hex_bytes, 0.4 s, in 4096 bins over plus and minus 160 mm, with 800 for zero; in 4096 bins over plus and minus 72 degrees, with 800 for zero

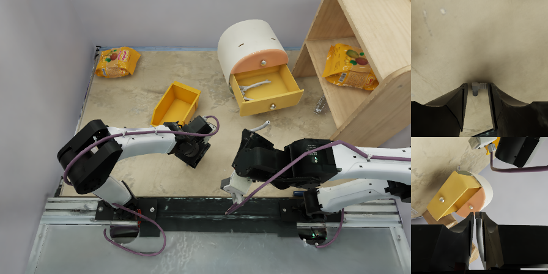R 102 601 311, -37 67 64, -76 -62 20, 13. L -61 861 349, 18 95 27, 81 1 -58, 35. Camera 879, -1 89 46, 100 1 0

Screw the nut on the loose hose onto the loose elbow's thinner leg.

800800800800800800FFF8177FA7E18017F6802946
